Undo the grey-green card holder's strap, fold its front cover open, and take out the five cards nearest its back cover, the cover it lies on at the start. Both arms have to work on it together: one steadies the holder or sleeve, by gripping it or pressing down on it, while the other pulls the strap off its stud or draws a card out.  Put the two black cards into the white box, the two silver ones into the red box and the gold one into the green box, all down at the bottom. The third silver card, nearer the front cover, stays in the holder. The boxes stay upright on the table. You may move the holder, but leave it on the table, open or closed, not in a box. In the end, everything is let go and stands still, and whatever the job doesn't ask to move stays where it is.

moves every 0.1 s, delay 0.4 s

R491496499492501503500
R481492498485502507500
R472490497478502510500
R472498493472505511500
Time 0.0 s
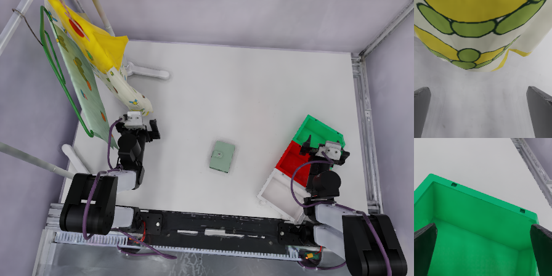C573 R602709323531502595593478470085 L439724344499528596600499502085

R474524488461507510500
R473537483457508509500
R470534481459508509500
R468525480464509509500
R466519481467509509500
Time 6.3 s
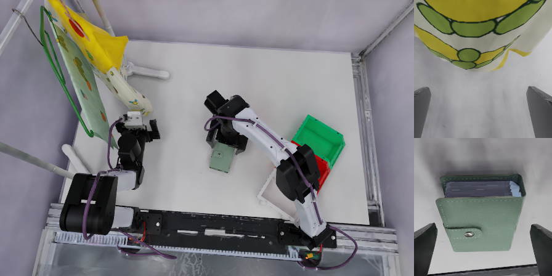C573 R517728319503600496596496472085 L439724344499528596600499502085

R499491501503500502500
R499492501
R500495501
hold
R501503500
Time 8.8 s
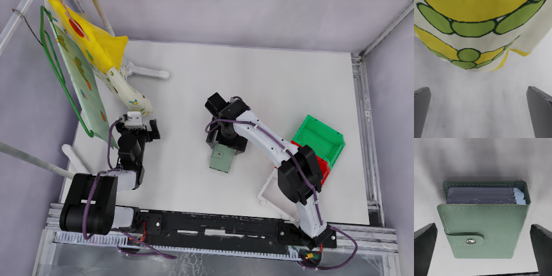C573 R517730319501600499596499472085 L439724344499528596600499502085

R501513500
R501511500499499499494
R501510499499499499494
R501509499499499498488
R502509499499499498488
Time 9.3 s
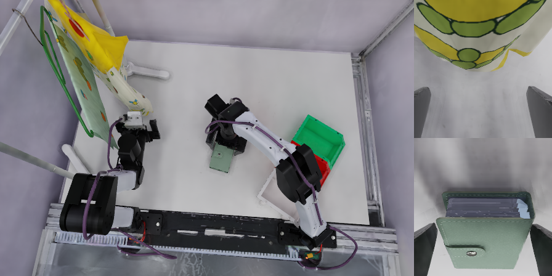C573 R516733319501600499596499472085 L439724344499528596600499502085

R501508499499499499488
R500506500499499499488
R500506500499499499494
R500506500499499499494
R500506500499499499494
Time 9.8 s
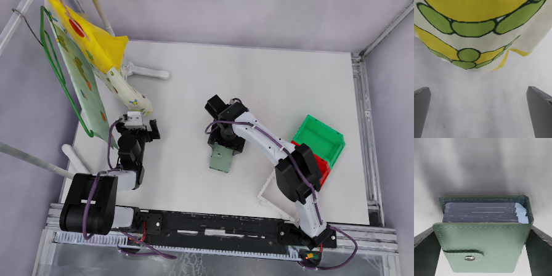C573 R517734319501600499596499472073 L439724344499528596600499502085

R500506500499499499504
R500506500
R500506500
R500505500
R500506500
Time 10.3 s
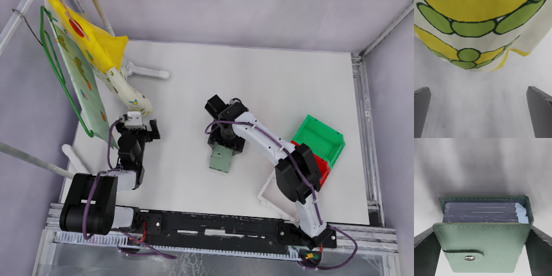C573 R517734319501600499596499472073 L439724344499528596600499502085

R500506500
R500506500
R500506500
R500506500
R500506500
R500506500
R500506500
R500497500
R500488500
R498485498499492500500
R495483496500485500500
R493483495500478501500
R490483493501473501500
R491483491500471501500
R493482491500470501500
R495481492500470501500
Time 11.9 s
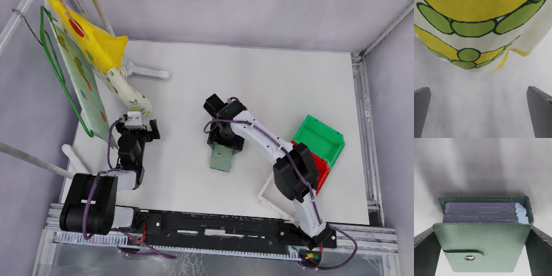C573 R516734319502600498598497479073 L439724344499528596600499502085

R496481493500470501500
R495480493500470501500
R494480494500469501500
R494480494500469501500
R495481493500469501500
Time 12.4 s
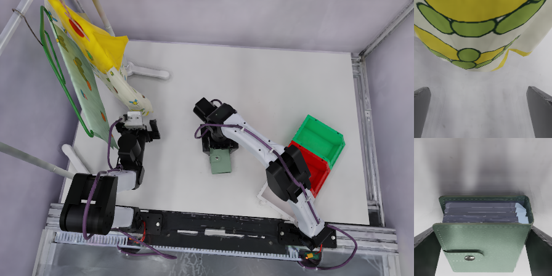C573 R512734317502600499600498509073 L439724344499528596600499502085

R496481493500470501500
R496481493500470501500
R495481494500470501500
R494481494500470502500
R494481494500470502500
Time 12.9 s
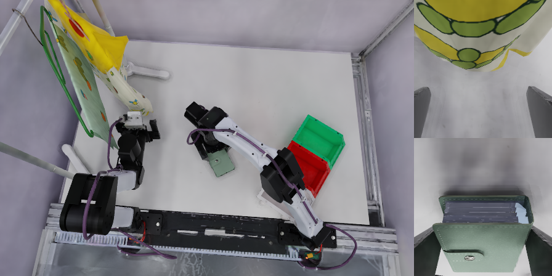C573 R508733314502600499588498547073 L439724344499528596600499502085

R495482494500470502500
R494482495500469502500
R494482495500469502500
R493482494500469502500
R493482494500470502500
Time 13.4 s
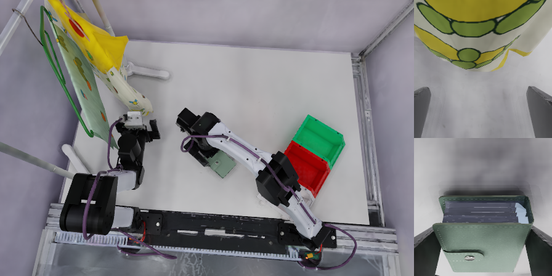C573 R505733311502600499567499574073 L439724344499528596600499502085

R493482494500470502500
R493482495500470502500
R493482495500470502500
R493483495500470502500
R492483494500469502500
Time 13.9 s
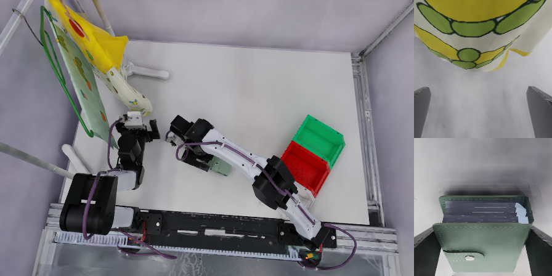C573 R503733308502600499539500592073 L439724344499528596600499502085

R492484494500469502500
R493485494500469502500
R493486494500470502500
R494487494500470502500
R493486495500470502500
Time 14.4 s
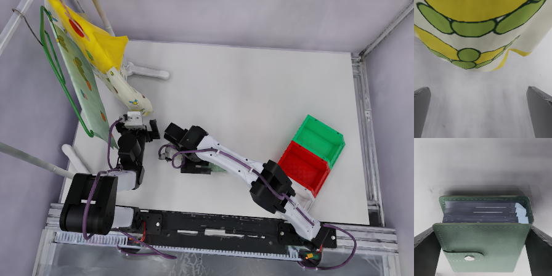C573 R500733305502600499502501600073 L439724344499528596600499502085

R492486494500469503500
R489487490499468504500
R486488487498468505500 L506492489495503496500
R483489485497468505500 L512484477489506492500
R483489484496474506500 L513482476489506491500
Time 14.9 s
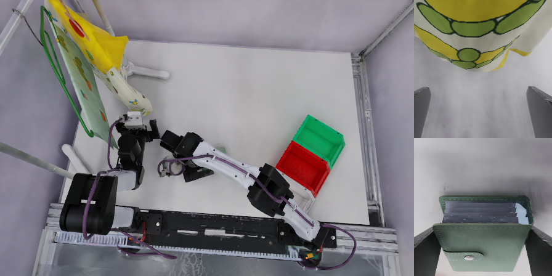C573 R499734304505600500468502595073 L439724344499528596600499502085

R482490482495473507500 L518482472486509489500
R481491480495473507500 L520497471479510488500
R481490480494477507500 L516506475479509490500
R480492478493475507500 L516502474479509488491
R480493478493474507500 L516501475479509487491
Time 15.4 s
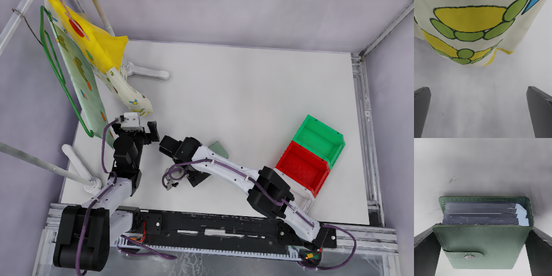C573 R499734305508600504441502580073 L441716339503529596600495499085

R483493480493478507500 L514500479482508488493
R484495481493483507500 L515496481484508488490
R484498480493488507500 L514496482485508488490
R485499481493491507500 L514494484486508488493
R485500480493492507500 L512492488490507490500
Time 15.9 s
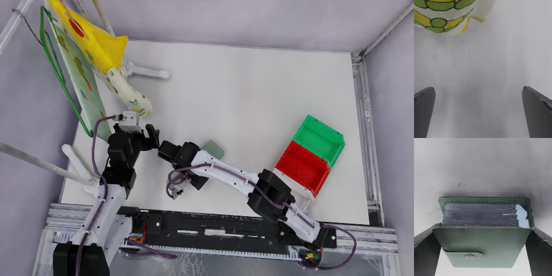C573 R497734304508600505423503564073 L446715331516547587598482492076

R486501480492493507500 L512493489491507491490
R486502480492493507500 L511493490491506491490
R486503480492493507500 L511492491491506491492
R486504480492493506500 L510491492491506490500
R486505480492494506500 L510492492492506491500
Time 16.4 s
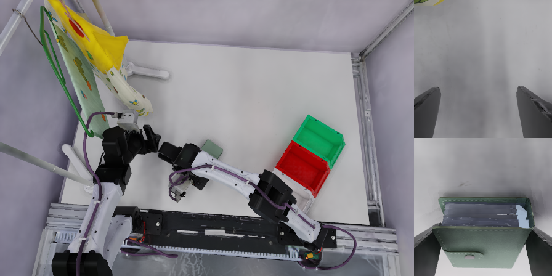C573 R497734304507600506419503558073 L449715325527558577595471488066

R486505480492494506500 L508493494494504492500
R486505480492494506500 L507492496496503494500
R486505480492494506500 L506492499498503496500
R486505480492494506500 L504491501499502496500
R486505480492494506500 L503491502500501497500
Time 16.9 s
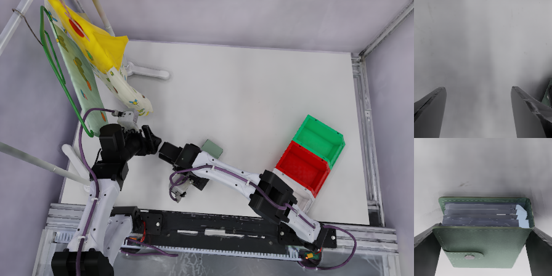C573 R497734304507600506418502557073 L452714323535563569592463487057

R486505480492494506500 L503491502501501497500
R486505480492494506500 L502491502
R486505480492494506500 L502494502
R486505480492494506500 L501497501
R486505480492494506500
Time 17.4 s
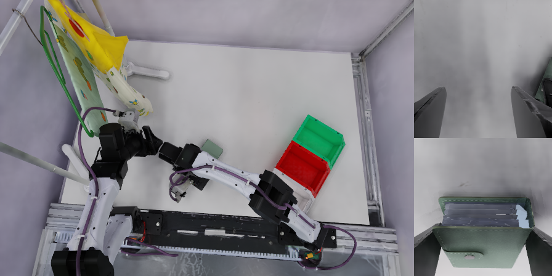C573 R497734304507600506418502557073 L453714321538565566591460487057

R486505480492494506500
R486505480492494506500
R486505480492494506500
R500500500500500500500
hold
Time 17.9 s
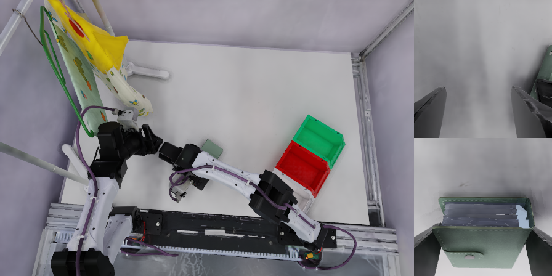C573 R497734304507600506418502557073 L453713322540563566590458486057

hold
R499500498
R499500498499500501514
R498500498499500501512
R499500498499500501510
R500497498
R500494499
R500494499
R500493499
R499494500
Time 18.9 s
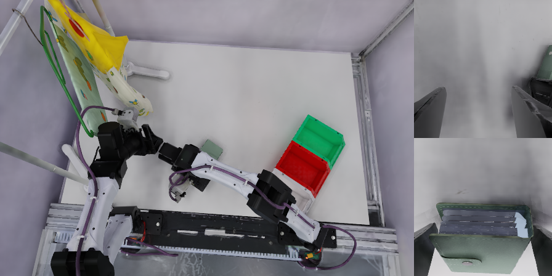C573 R496736304507600506418502557085 L454713322540563566590458486057

R499482500
R499470500
R499459501
R499450502501502503500
R503457502500509505500
R509468501499516507500
R512476501498522509493
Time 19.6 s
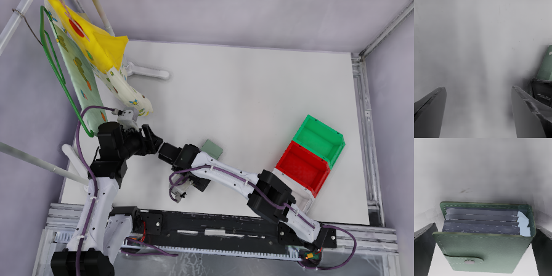C573 R496734303508600505418503557085 L454713322540563566590458486057

R512481503498526511493
R512484506499528512492
R509486508499530514500
R506486508500530515494
R504486508500529515500
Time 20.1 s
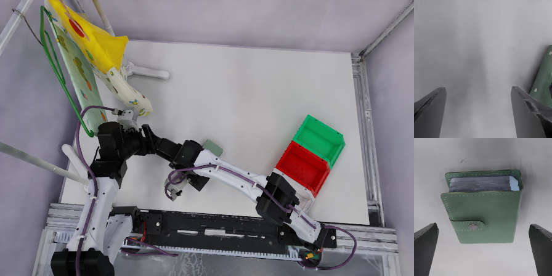C573 R495725303503600505422499563083 L454713322540563566590458486057

R503485509500529516493
R502486510500529516500
R502486510500530516494
R501486510500530516500
R500487510500530516493
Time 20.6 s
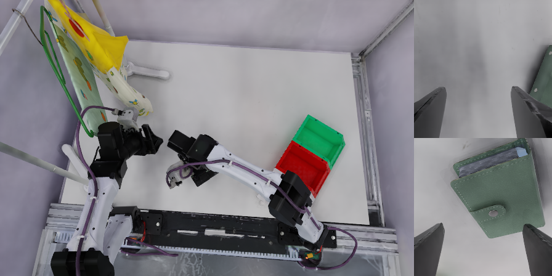C573 R501723303495600502445495584072 L454713322540563566590458486057

R499488510501529516495
R497488510501529516492 L515503496494504496489
R496489510501529517495 L530507493488508492489
R494489510501523514500 L529507493488507492492
R493489510501523514494 L536507490485509489487
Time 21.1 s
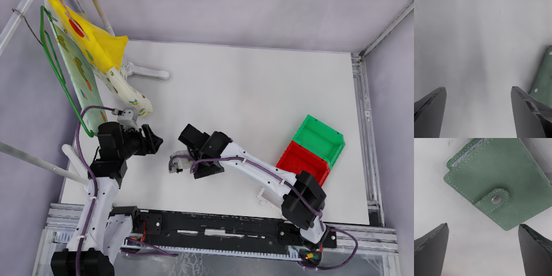C573 R504721305482598505478491597062 L453713322540563566590458486057

R492489511502524515494 L539507486483510487488
R494491509502519513500 L533503489486509488491
R495490510502521513494 L539505487483510487488
R492489512502523515494 L541506485481511486489
R493489512502520513500 L535503487484509488492
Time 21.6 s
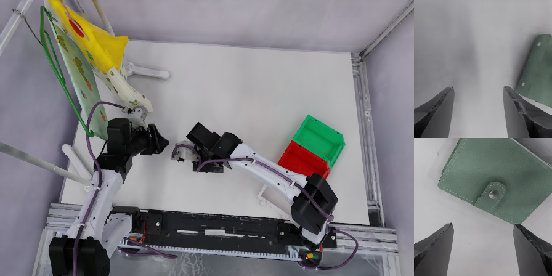C573 R505721305474596509504491600055 L460715321546567558587453485043

R494490512502520513494 L537503485484510487488
R493489513503520513494 L533502486485508487488
R494490512503520512500 L534501488485509487492
R494488513503516510500 L527500490488507490500
R493487515504514510494 L524497492490507490489
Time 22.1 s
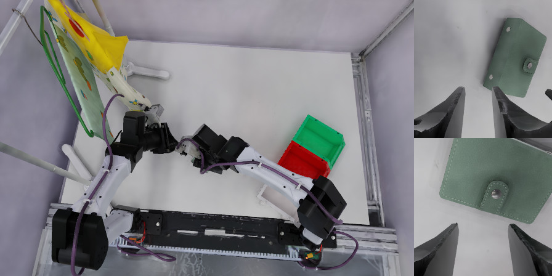C573 R505722305468594515527494596045 L474718318561569539578440485022

R494488515504513509494 L521496493492506491489
R496489514504513508500 L521496494492506491494
R497489514504512508500 L519498494492505492500
R497488514505511507500 L518497493493505492500
R498488514505511507500 L517497494494505493500
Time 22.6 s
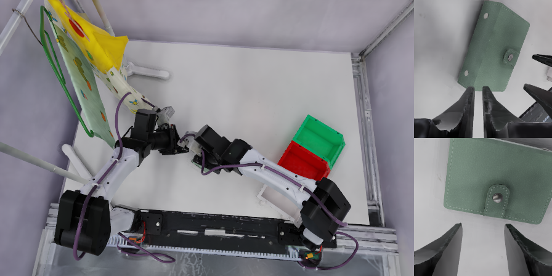C573 R504722304464592518542498591037 L482721315569568525572431489003

R498488515505511507500 L516497494494505493500
R498488515505510507500 L516497495494505493500
R498488515505509506500 L514496495494504494500
R498488515505508505500 L511496496495504494500
R498488515506507505500 L508495496496503495500
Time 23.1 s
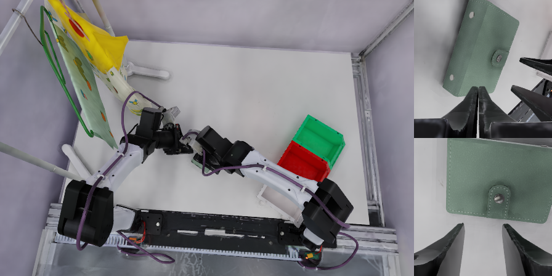C573 R503723304463590520549501587035 L487721314573566519568427491000

R498488515506506504500 L506496496497503496500
R498488515506505504500 L506496496497503496500
R498489513505504504500 L506496496497503496500
R498491510504503503500 L505497496497502497500
R499495506502502502500 L503499496498502498500
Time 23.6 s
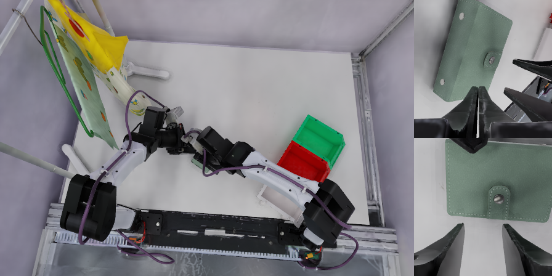C573 R503723304462590521553502585035 L489722314575565516566425492000

L501499496
L500500498
R500502499
R500502499
hold
